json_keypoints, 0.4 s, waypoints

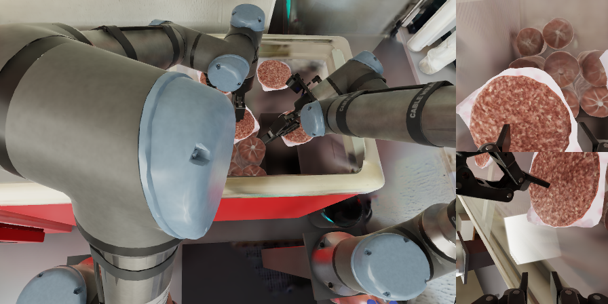R 345 -153 33, -32 72 -61, 25 -56 -79, 26. L 463 -76 -9, -18 1 -98, 98 -5 -18, 70. Camera 56 41 722, 35 -10 -93, -10 -99 7
{"right": {"points": [383.6, -239.6, 106.8, 339.7, -139.9, 51.4, 351.2, -165.7, 15.0]}, "left": {"points": [484.1, -76.8, 109.4, 507.5, -78.4, -16.7, 418.6, -73.6, -0.8]}}

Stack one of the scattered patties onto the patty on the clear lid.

{"right": {"points": [383.6, -239.8, 106.4, 339.5, -140.2, 51.2, 351.0, -165.8, 14.8]}, "left": {"points": [484.1, -76.8, 106.2, 507.4, -78.4, -19.8, 418.7, -73.6, -4.0]}}
